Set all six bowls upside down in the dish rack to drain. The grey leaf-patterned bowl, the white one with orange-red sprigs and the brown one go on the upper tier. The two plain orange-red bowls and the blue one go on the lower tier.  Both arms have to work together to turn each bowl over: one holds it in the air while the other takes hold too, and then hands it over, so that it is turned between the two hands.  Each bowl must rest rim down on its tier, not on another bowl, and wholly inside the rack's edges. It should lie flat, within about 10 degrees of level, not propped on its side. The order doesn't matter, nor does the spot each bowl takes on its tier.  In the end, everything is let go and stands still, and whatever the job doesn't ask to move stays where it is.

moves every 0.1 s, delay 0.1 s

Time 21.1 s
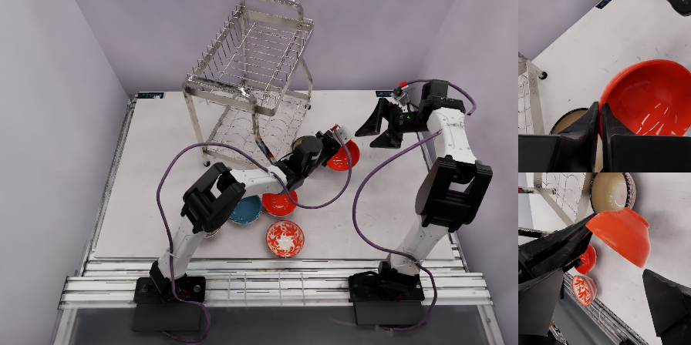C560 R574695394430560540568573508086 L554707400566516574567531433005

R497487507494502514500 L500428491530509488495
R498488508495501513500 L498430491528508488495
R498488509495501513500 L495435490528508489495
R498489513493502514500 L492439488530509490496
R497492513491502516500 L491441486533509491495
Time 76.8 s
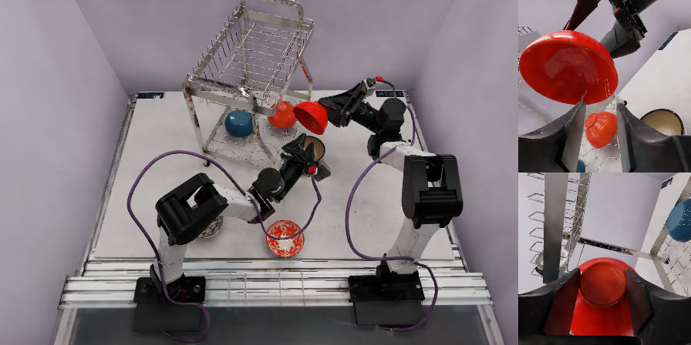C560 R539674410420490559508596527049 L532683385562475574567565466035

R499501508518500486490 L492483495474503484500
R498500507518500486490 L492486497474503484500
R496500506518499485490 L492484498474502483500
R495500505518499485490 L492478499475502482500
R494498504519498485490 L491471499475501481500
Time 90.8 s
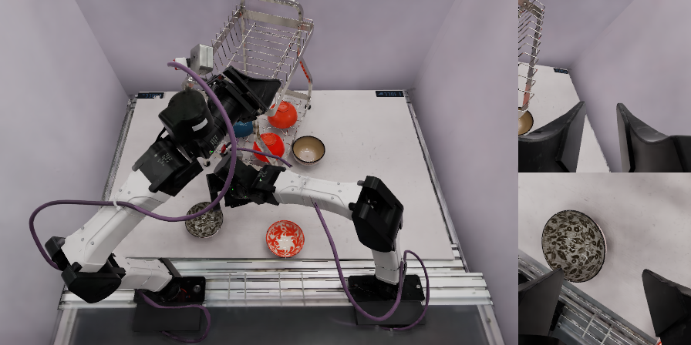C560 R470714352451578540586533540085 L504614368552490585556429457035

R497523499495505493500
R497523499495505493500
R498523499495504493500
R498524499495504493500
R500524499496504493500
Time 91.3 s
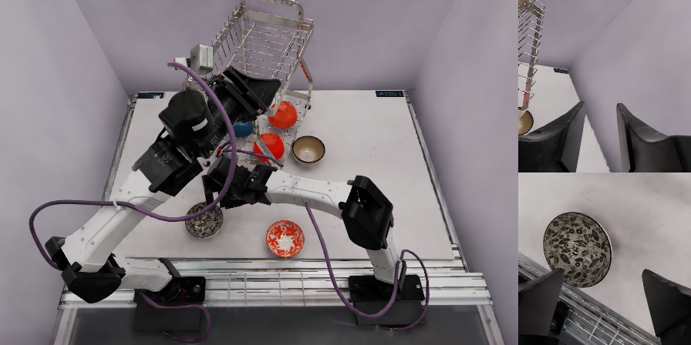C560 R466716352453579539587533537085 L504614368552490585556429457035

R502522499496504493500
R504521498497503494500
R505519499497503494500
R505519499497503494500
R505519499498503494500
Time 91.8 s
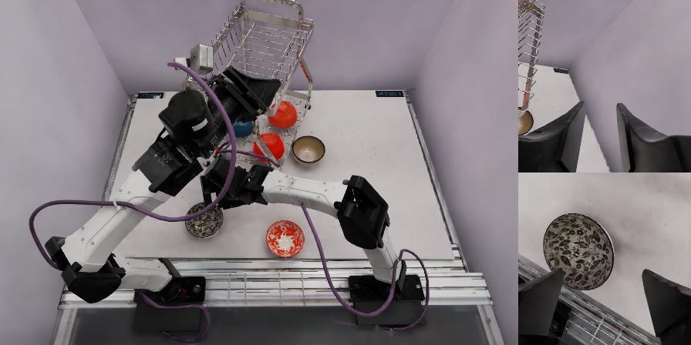C560 R465717352454580538587533536085 L504614368552490585556429457035

R505519499498503494500
R505517499498502494500
R505512500498502496500
R503504500
R501498501
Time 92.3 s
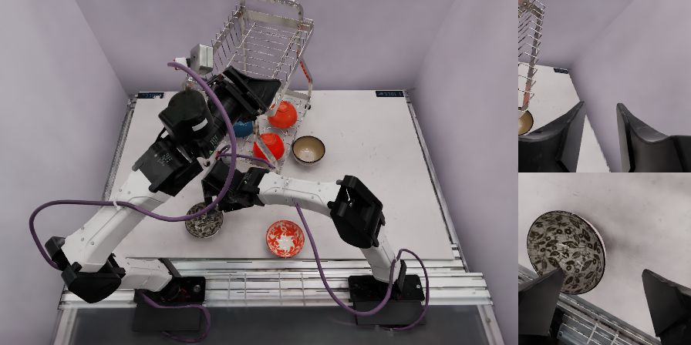C560 R467723351459584537590528534085 L504614368552490585556429457035

R500497501
R499496501
R499497501
R499497501
R500497501
R499498500
R499498500
R499498500
R499498500
R495499502501500502460
R491500503502500503460
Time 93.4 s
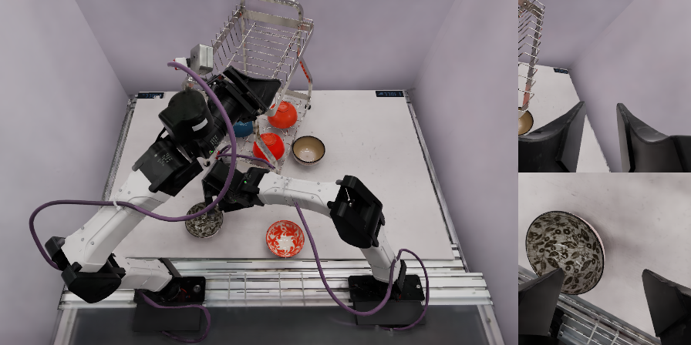C560 R467723351460584537590528533080 L504614368552490585556429457035

R490507504501500503462
R488514505501500502489
R488521504501500501493
R490526502
R491526500
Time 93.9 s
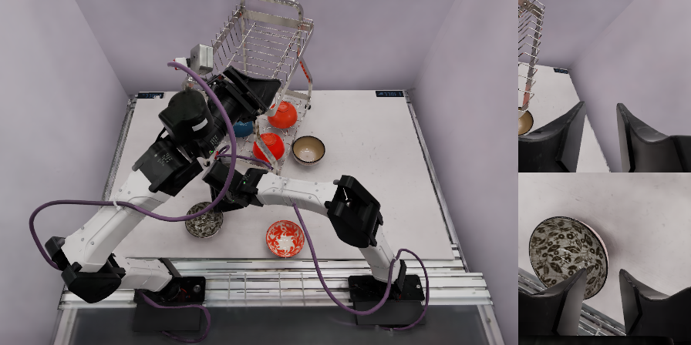C560 R465724352459583538590529533036 L504614368552490585556429457035

R493521499
R495520499
R498522498
R500526497499500497500
R502529496498500496500
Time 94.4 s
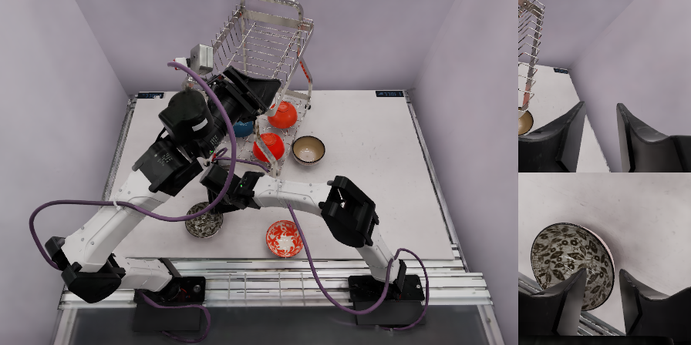C560 R462726352457581539589531534036 L504614368552490585556429457035

R503530496498500496500
R503525496498500497500
R502520497
R503518497
R503518497
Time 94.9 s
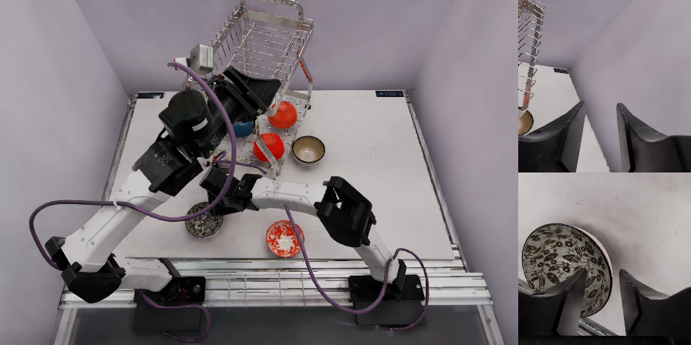C560 R462730352458582538589530533036 L504614368552490585556429457035

R503518497
R503518497
R503517496499499497500
R503512497
R501505498
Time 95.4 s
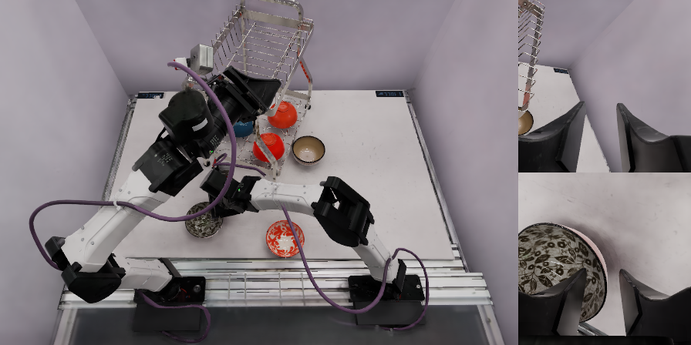C560 R463734351460583538590529533036 L504614368552490585556429457035

hold
R499497501
R499497501
R500498500
R500498500
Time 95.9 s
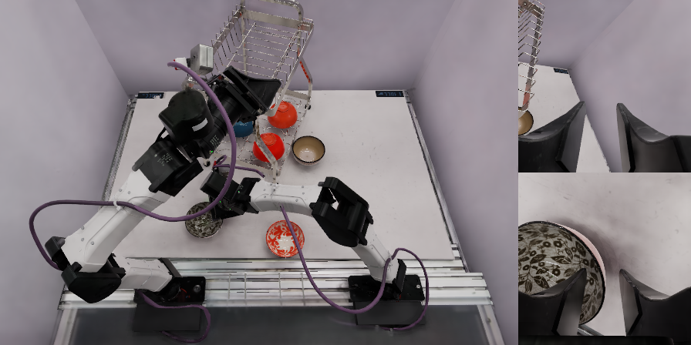C560 R463735351460583537590529533036 L504614368552490585556429457035

R500498500
R500498500
R500498500
R500498500
R500498500
R500498500500500500464 L500500500500500499540
R500498500500500500464 L500500500500500499540
R500498500500500500477 L500500500500500499538
R501499501500500500495 L500497500500500499512
R501499501500500500495 L499497500500500499507
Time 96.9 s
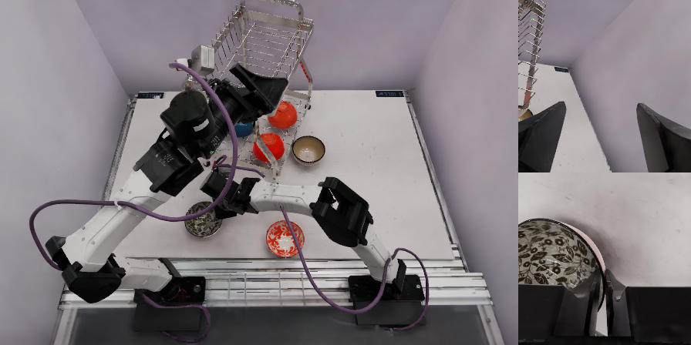C560 R462735351459583537590529533005 L504615368552490585556429458081

R501499500500500500495 L499497499
L500497499
L499497500
R504495499499500498495 L499497499500500498500
R507491497498501497495 L498498499499500497500
R502477499499501501495 L496498498498501496500
R496463501500502505495 L494499497497500496500
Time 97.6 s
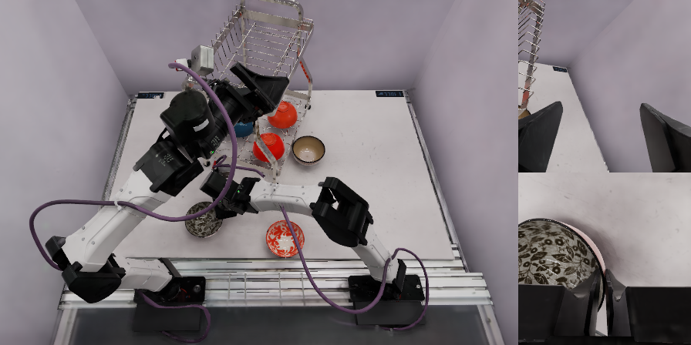C560 R463735351460584537590528533005 L504614368552490585555428458084

R494461502501502507495 L494500498497500497500
R488447504503503513495 L491501497497500497500
R482433507505503520495 L489502498497500497500
R477421510506504525495 L488503497497500497500
R478431509505504523495 L491505497497500499500
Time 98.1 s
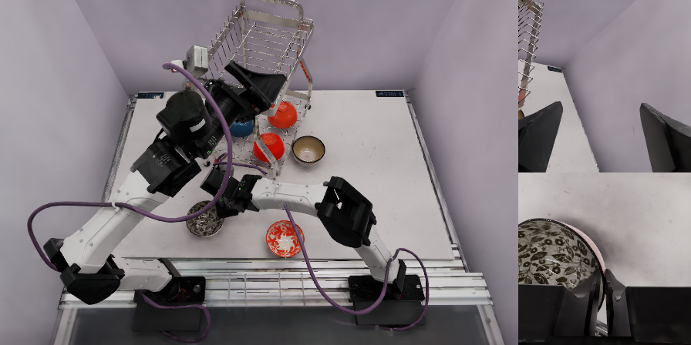C560 R464731350461585536591527533005 L503613368551489585551424460084

R480447508504503520495 L496507497
R487451507503504521495 L495509498496501500500
R493447506503505524495 L492510498495500499500
R494448506503505523495 L492510498496500500500
R493434509504506528495 L490510497496501499500
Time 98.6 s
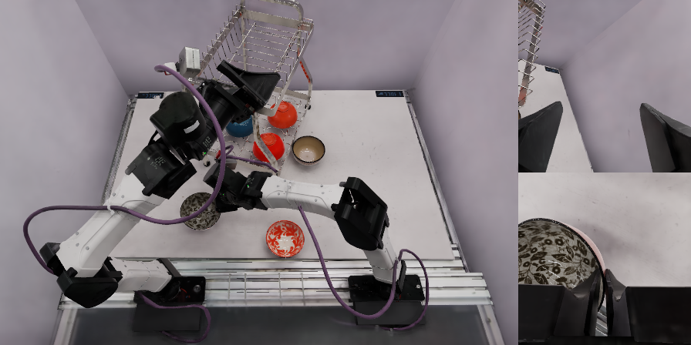C560 R464719350452577541587538531005 L500612367549489586548421462084

R490427512505506532495 L489510497495501499500
R496430511505507533495 L489511498494501498500
R499430510505506534495 L490510497494501498500
R500429510506506535495 L491512496494501498500
R500428511506506537495 L491513496494501499500
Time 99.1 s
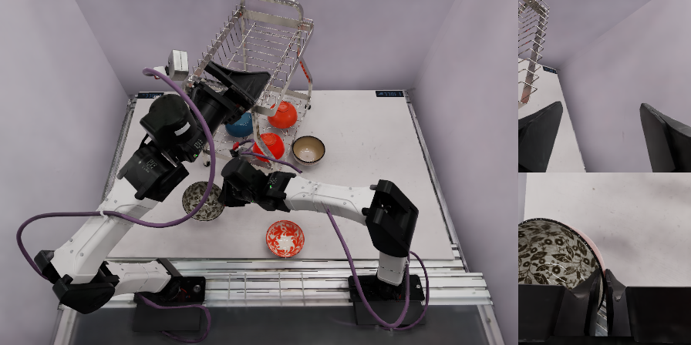C560 R467707351441566546581553527005 L496612367548488587545418465084

R501427511506506537495 L491513496494501499500
R502427511506505538495 L491512497494501498500
R505426511507505538495 L491513497494501498500
R507426511507505538495 L492514497494501498500
R509425510507504538495 L493513497494501499500
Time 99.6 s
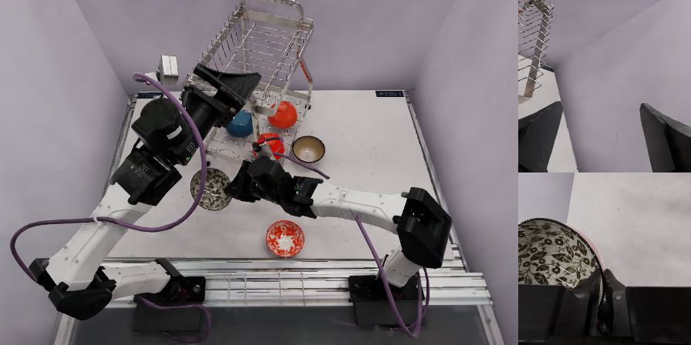C560 R474694353430546554565572523005 L492613366546489588540414469084

R511424510508504538495 L493513496494501498500
R513424508508503538495 L493513497494501498500
R516425507509503538495 L493514497494501498500
R518425506509503538495 L493513497494501498500
R520424505509503538495 L494514497494501498500
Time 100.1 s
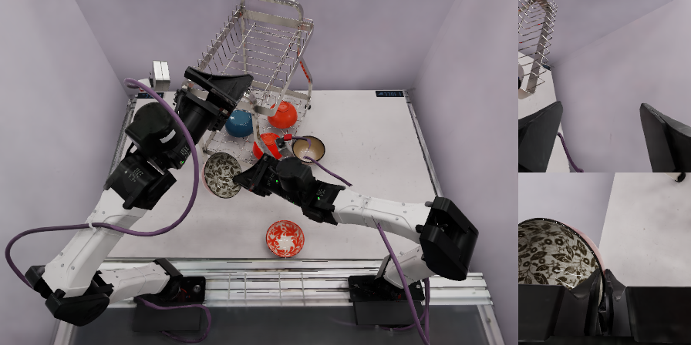C560 R480684355425527560548585522005 L489613365544490589536411472084

R522424504510503538495 L494514497494501498500
R524424503510503538495 L494515497494502499500
R527425502511502538495 L495514497493502498500
R529425501511502538495 L496514497493502498500
R531425500511502538495 L498515496493502498500
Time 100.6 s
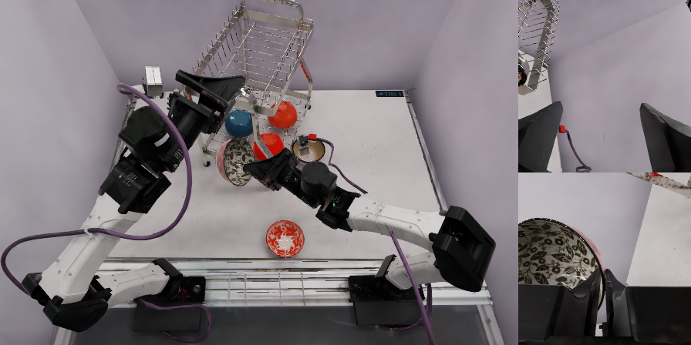C560 R489672358426502567523594523005 L486614364543491590530408476084

R532425498512502538495 L498517496493501498500
R533426497512502537495 L499518496493501498500
R535427497512502537495 L500517496493501497500
R529437496511501531495 L501515498494501499500
R528442497510502529495 L503516497494502499500
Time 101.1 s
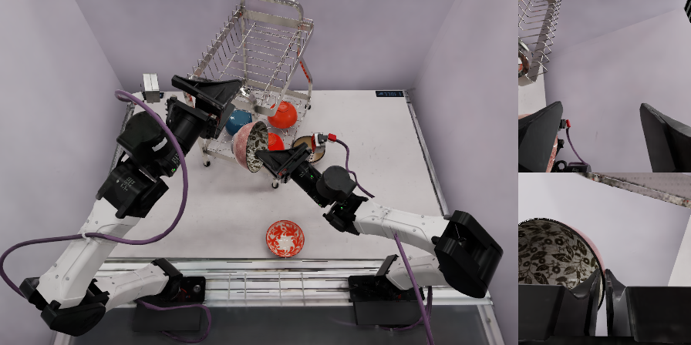C560 R497660360432479570498596527005 L485616362543492590525405480084

R528447498510502527495 L505518497494502499500
R528450499509502526495 L507520495494503499500
R527453501509502525495 L508519495494503499500
R523458500508502523495 L508515494495503499500
R519464499507501520495 L507512495496502499500
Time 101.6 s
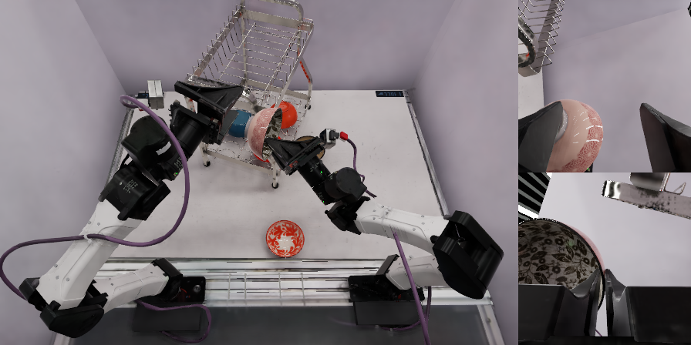C560 R503650362441463571481593532005 L486620362545495589521404484084

R516470498506500517495 L505510496497502500500
R514472499506500515495 L505511496497502500500
R514473500506500514495 L506511496497502500500
R513474501506500514495 L507513495497502500500
R512473501506500514495 L508513494497503501500
